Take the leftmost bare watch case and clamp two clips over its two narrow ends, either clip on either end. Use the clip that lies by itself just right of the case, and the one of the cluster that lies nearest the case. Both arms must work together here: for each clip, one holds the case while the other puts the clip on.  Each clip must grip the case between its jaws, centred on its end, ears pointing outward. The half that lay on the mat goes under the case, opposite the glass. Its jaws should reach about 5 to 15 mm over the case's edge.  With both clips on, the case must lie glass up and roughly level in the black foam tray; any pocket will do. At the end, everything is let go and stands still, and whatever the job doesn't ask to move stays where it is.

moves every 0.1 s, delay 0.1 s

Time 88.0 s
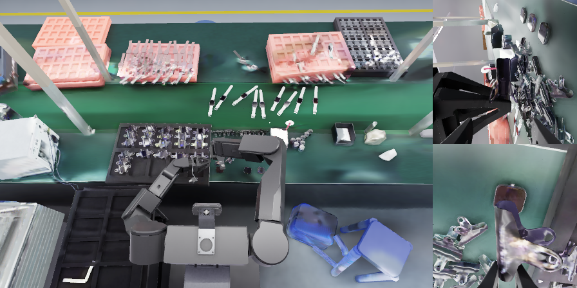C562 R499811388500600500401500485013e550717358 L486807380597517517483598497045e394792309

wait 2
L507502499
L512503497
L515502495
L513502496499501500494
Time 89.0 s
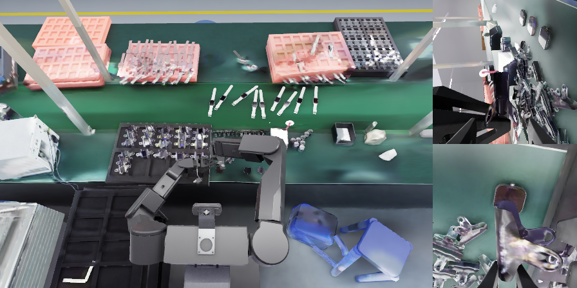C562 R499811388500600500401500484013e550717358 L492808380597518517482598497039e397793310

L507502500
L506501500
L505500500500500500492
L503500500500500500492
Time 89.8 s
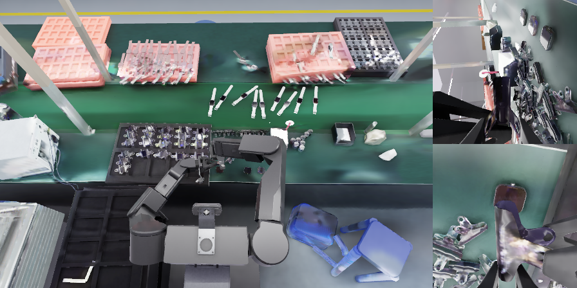C562 R499811388500600500401500484013e550717358 L494808380597518517482598497025e399794311

L501500499500500499495
L501500499500500499505
L501501499
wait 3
R499500501500499500514 L501500500500500500490
R499499502500499500514
R499498503500500500511 L501499499500500500477
R500497506 L499500499500500500485
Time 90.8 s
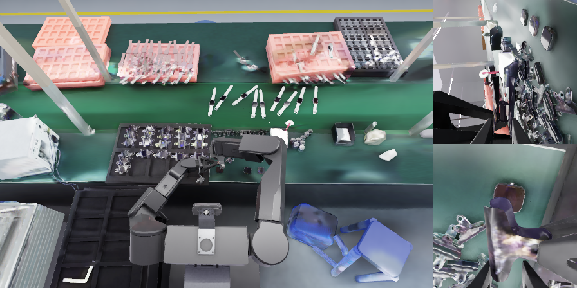C562 R498811388500600499401500484024e550716358 L495808380597518517483598497011e400794312

R499486508 L499499499500500500493
R498475511e501489499 L499500499500500500493
R497472510502499499510e503487498 L498500499500500500493
R497478505501500501510 L497501499
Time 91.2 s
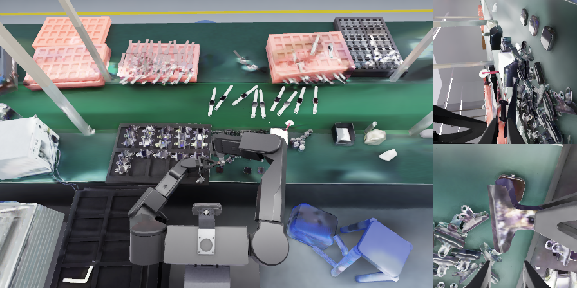C562 R498804390500600499401500483027e550714358 L495808380597518517482598497008e399794311

R501490502501523500534 L483498497
R500497500501546500529 L470495494
R493505495498529502516 L472496496
R493510494496524503500 L468495500
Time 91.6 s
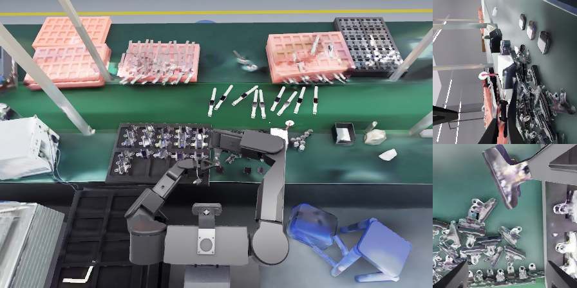C562 R499797393503600505402502517061e552715358 L492809378597518515483598496008e397793310

R497503499499534501500 L468491498
R489505495497536505500 L464492496
R495506501498536502500 L457495498
R503503507499543499500 L458494498
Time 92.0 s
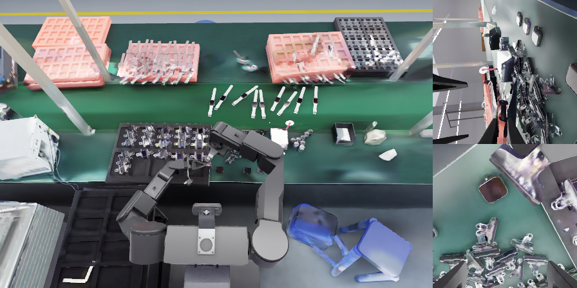C562 R496799390498600501419498558062e554727358 L478808377597518516482598496008e388790305

R512505507498546497500e500465500 L462493498
R526507502501533491500e510474498 L462493498
R528511489501516493500 L460493497
R512516472497510499500 L460495497
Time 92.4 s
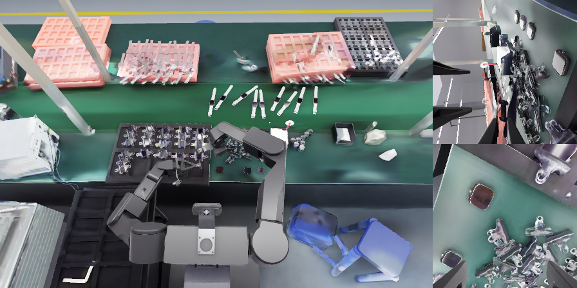C562 R495798393499600503455497589062e553719358 L466806375597518515483598496008e381786301

R504525469497511499500 L474497500
R506532472497514500500 L489498502
R508540477495515500500 L497498502
R507541483495516499500 L497498502
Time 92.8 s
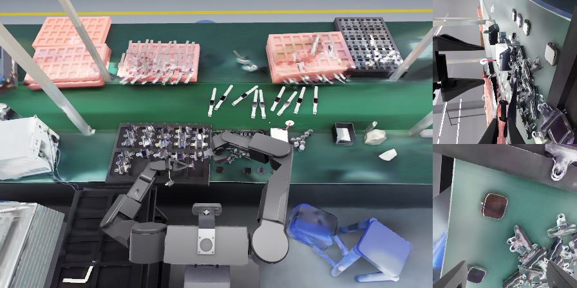C562 R497804386499600504475496597062e560723357 L456805374597519516482598497008e375782297

R505540490497517499500 L497498502
R504537491497515500500e504532496 L497498502
R504528491497510499500e503525496 L498499501
R504523494498506500500
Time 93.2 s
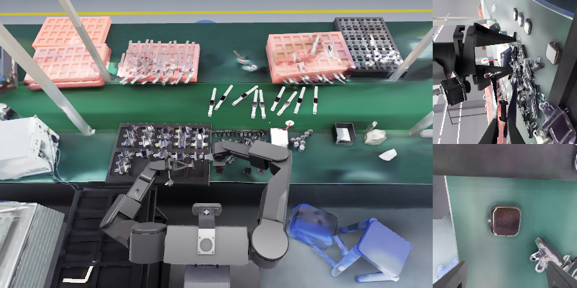C562 R497819382500600501499499600062e562734356 L456805375597518516482598497008e375782297

R504518500
R504518501499503499500
R504519498498502499500
R503517497
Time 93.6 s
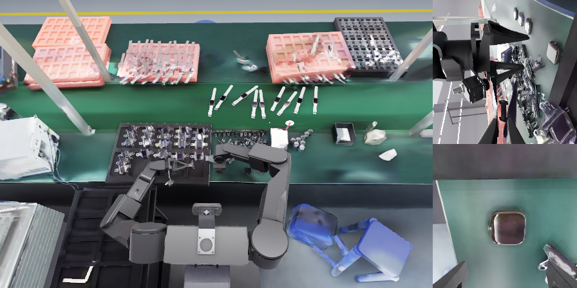C562 R499824382500600501504499600062e562738355 L456804375597518516482598497008e375782297

R502514497500501499500
R501514496
R499514494498501499500
R500515495
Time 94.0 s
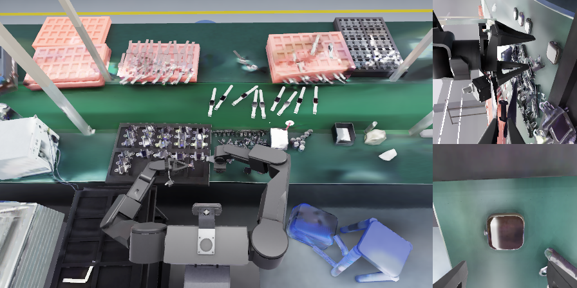C562 R499827383499600501506499600062e562740355 L456805375597518516482598497008e375782297

R498512495
R498509494
R498508495
R499507495
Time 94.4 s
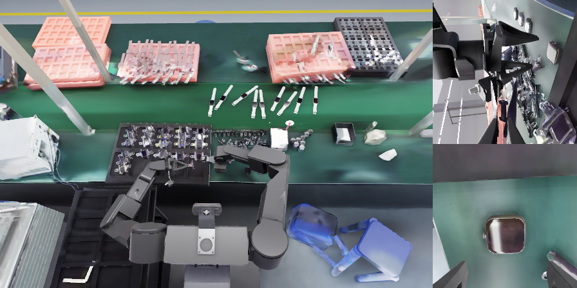C562 R499829383500600501507499600062e561741355 L456805375597518516482598497008e375782297

R499507495
R499506495
R499503498
hold
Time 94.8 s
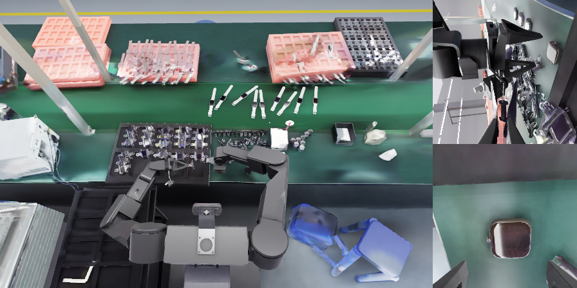C562 R499830382500600500507500600062e560742355 L456805375597518516482598497008e375782297

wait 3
R500503502
R499505505500499500500
R500511503
R500514501
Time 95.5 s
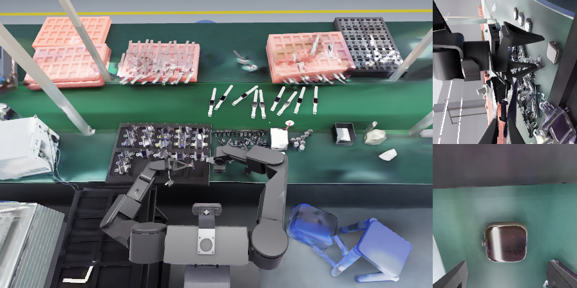C562 R499832383500600500506500600062e559743355 L456805375597518516482598497008e375782297

R502514498
R501511499
R500508501
R500508500
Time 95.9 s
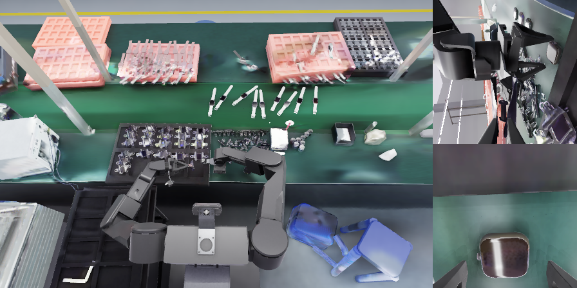C562 R499836383500600500506500600062e557745355 L456805375597518516482598497008e375782297

R500508499
R500508499
R500506499
R500503500
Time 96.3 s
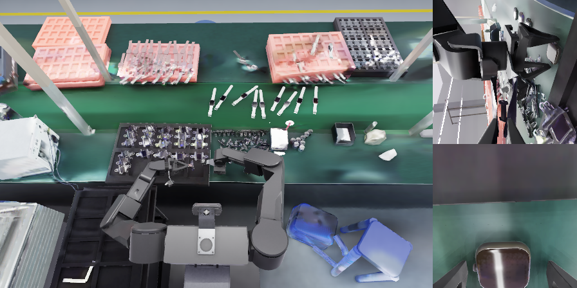C562 R499839384500600500507500600062e556747355 L456805375597518516482598497008e375782297

hold
hold
hold
R500501500500500500466
R500501500500500500466
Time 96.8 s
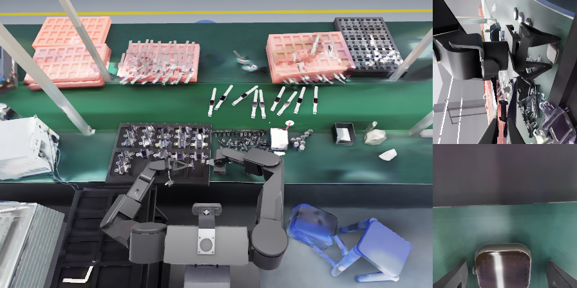C562 R499839383500600500506500600056e556747355 L456805375597518516482598497008e375782297

R501501499500500500480
R501500499500500500493
R500500499500500500493
R500501499500500500493
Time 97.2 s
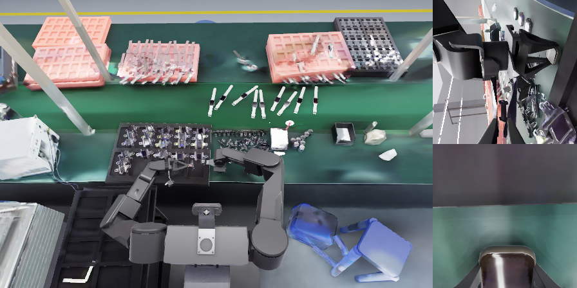C562 R499839383500600500506500600036e556747355 L456805375597518516482598497008e375782297

R501495499
R500489499
R501474500
R499461501
R502460507
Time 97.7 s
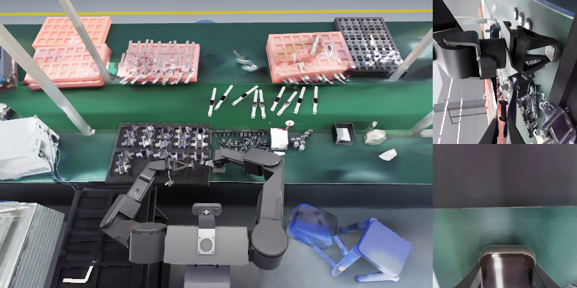C562 R498836381502600499504501600036e557746355 L456805375597518516482598497008e376782297

R506465508501496507490 L515500501
R508471503500491510490 L530500501
R513476505500493507490 L534498499
R512473509501493507490 L541495496502504499493
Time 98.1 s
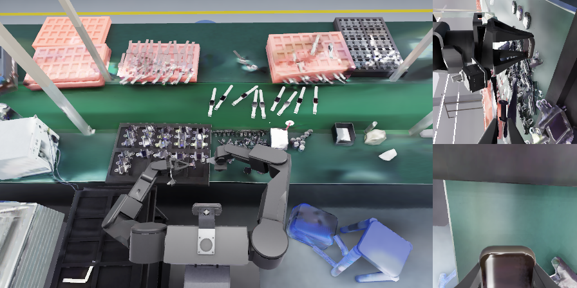C562 R499826381494600497496502600036e563739355 L459806376596518519482598494008e377784298

R509471507501491510504e524488494 L541495499502503501493
R511474509502494508500e523490494 L535494499502503500493
R512475508501494508490 L537494499503503499493
R510474505501491508490 L534498501502502500493
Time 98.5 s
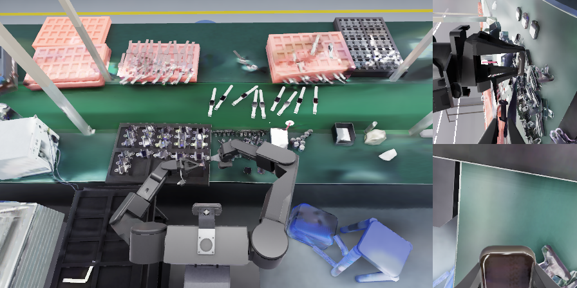C562 R502819381484599495483502599036e570736353 L472806376597518519482598495008e383787302

R510473509502494507490 L535498500501503500493
R509480509502498504504 L523498500502502500493
R506488507 L517499501
R503491505501500501490 L516502503
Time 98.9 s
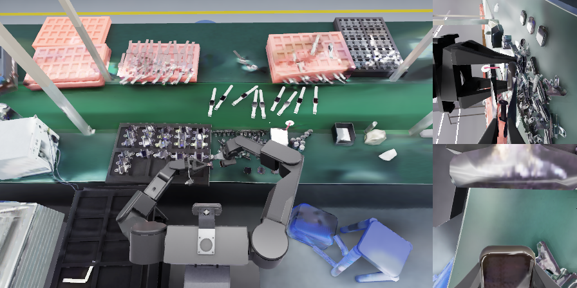C562 R504814381477597493475501597036e573733352 L481806377597517518483598495008e389790306

R503491506 L519503503
R503491506 L517502502
R503493505502501501504 L512502502
R503496503 L511502503
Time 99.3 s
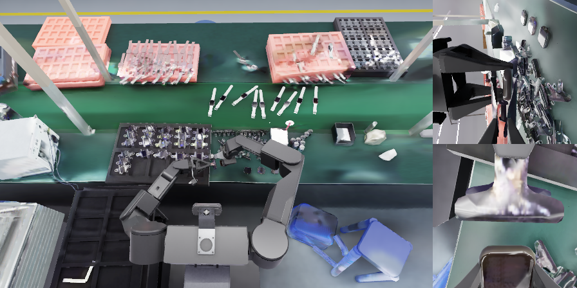C562 R504812382477597494474500597036e574733352 L486807377597517517484599496008e392791308

R501499500500499500490 L512501503
L513501502
L512502501
L509501501
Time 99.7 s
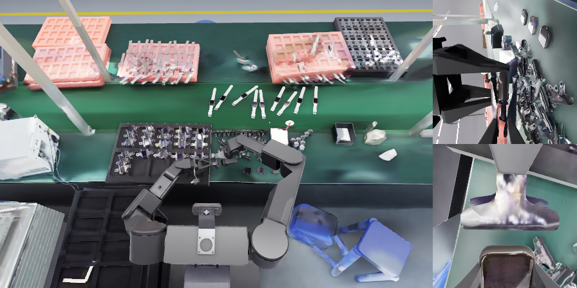C562 R505812382476597494475500597036e575732352 L489807378597517518483599496008e394792309

L506500500
L504499500
L504499500
L504499500
L504499500
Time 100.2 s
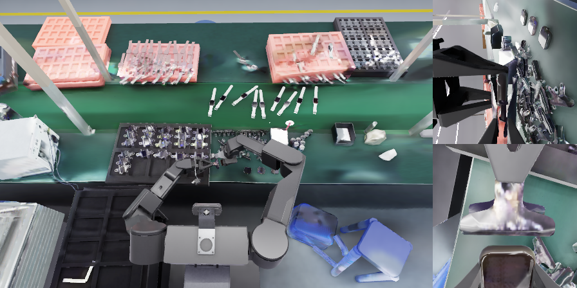C562 R505812383476597494474499597036e575732352 L489808379597517517483598496008e395792309

L504499500
L503499500
L502500500
hold
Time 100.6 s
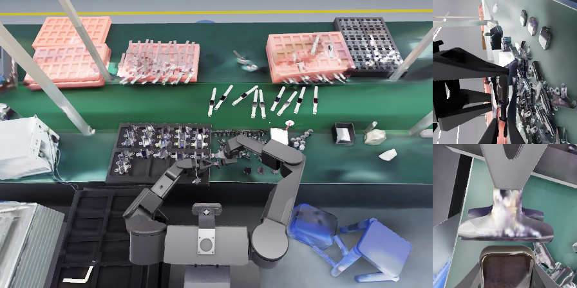C562 R505812383476597494474499597036e575732352 L490808379597518517483598497008e395792310

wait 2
L503500500500498500493
L505500501501495500493
L508500498501497500493
L509499496
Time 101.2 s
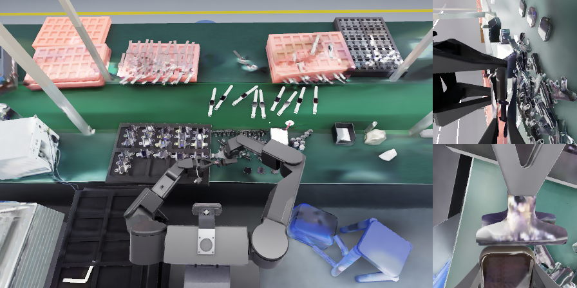C562 R505812383476597494474499597036e575732352 L491808381596519522482598497008e396793310

L509500496
L509501498
L506501498
L502501498
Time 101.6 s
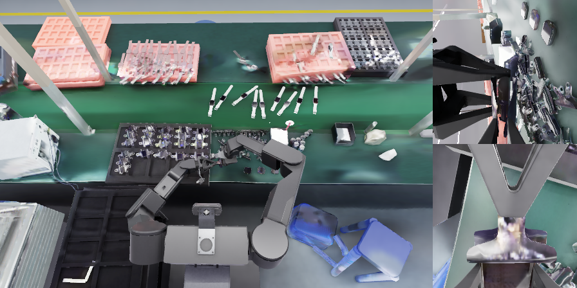C562 R505812383476597495474499597036e575732352 L494808380596518521482598497008e398793310

L499502499
L499502499
L499502499
L498502499
L499502499
hold
L499501500500500500514
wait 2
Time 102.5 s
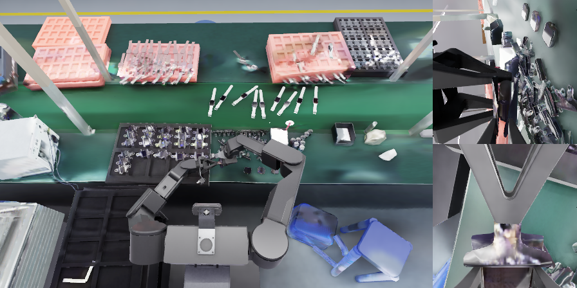C562 R505812383476597495474499597036e575732352 L495808380596518521483598497014e398794310

L499500500500500500492
L499500500500500500492
hold
hold
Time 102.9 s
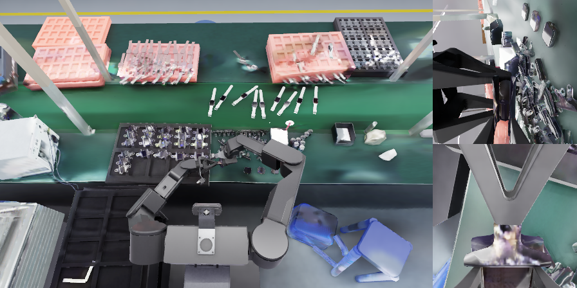C562 R505812383476597495474499597036e575732352 L495808380596518521483598497013e398794310

hold
L498500500500500500511
L497499499500500500511
L487497497499500500512
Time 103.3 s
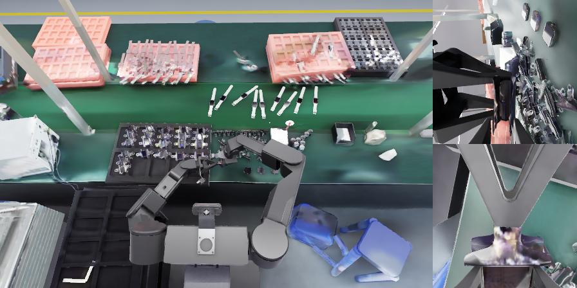C562 R505812383476597495474499597036e575732352 L495808380596517521483598497017e398794310

L476495494500500500507
R500500500504485501490 L465494492500500500520
R500500500508470502490 L461490492500500499517
R496498501508467503490 L463488493500501499510
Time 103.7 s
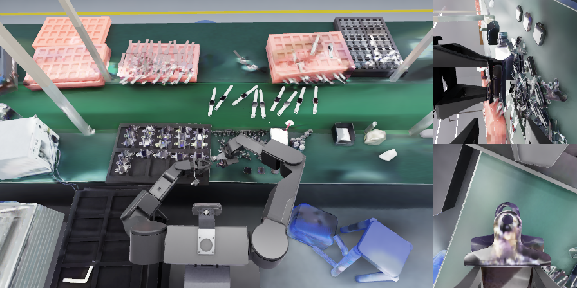C562 R506812382477597495458495591036e574732352 L485808378596519520481598496040e392791307

R491497500508466503504 L463490494
R490498496507466504500 L462492496501501499500
R489500490506464503490 L462493496
R491500488507463502490 L461496499499500500500
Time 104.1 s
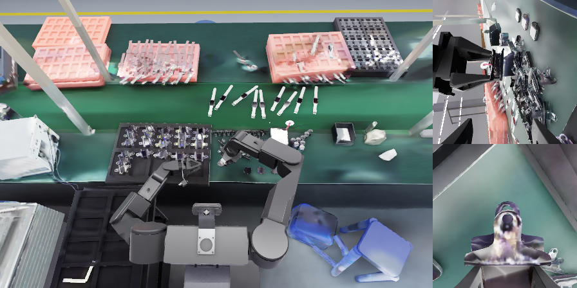C562 R507812385475597496421482559036e573731352 L471806375597518518482598497045e382786302

R496500492509462500490 L460497499499501500500
R500502491508463499490 L459498501
R507519489502475494490 L473500502
R511532487498485489490e483509506 L488501501
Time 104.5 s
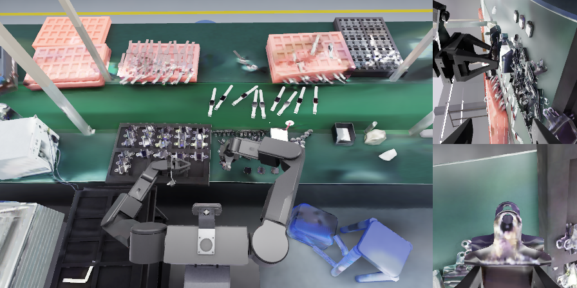C562 R505811384475597495404475511036e570722354 L458805375597519516481598498045e376782299

R507528491498492491490e486514504 L499498500
R505531490496494493490 L499498500
R508535493497491491490 L500498500
R506531495498493492504 L500498500
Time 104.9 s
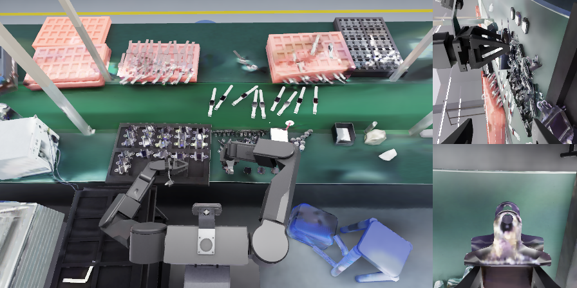C562 R509820381487599490401487497036e564724356 L456805375597520516481598497045e375781298

R502528494498494493500
R502525498499494493490e486522502
R501525497498494493490e487525501
R497524492497497496490
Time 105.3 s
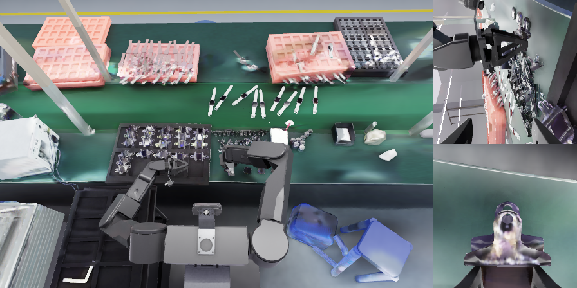C562 R511829381499599488401497487036e558729357 L456805375597519517481598497045e375781298

R496516498499497497490
R497513499
R501512500500499499504e501516498
R502515497e504519497
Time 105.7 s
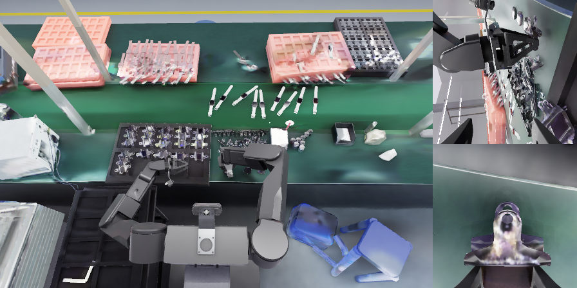C562 R510834381502599487401500484036e555733357 L456805375597519517481598497045e375781298

R498515492498501501490
R502512497
R501510500
R502509499
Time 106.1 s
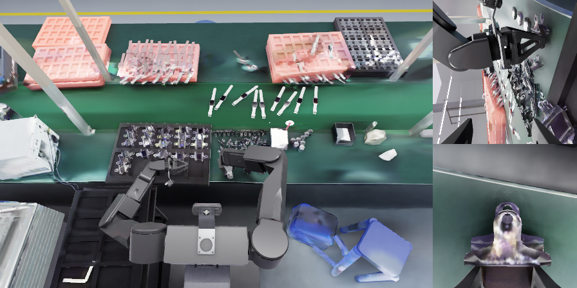C562 R510837380502599486401500484036e555738357 L456805375597519517481598497045e375781298

R502507497e504511498
R501505497500500500504e504509498
R498506494
R502505496499500500490
